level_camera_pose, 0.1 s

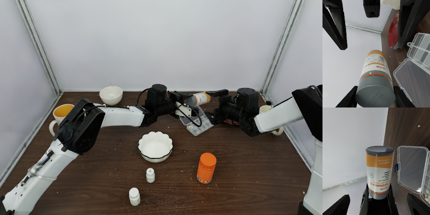R 195 519 666, -58 25 78, 2 96 -29, 85. L 121 531 693, 83 17 53, -2 96 -28, 50. Camera 648, 0 63 78, 100 0 0
R549630416442525578502596471085 L530633423583517553498596472050

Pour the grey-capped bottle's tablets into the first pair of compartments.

R547630416441525577503596471086 L531629423585512552500597477009
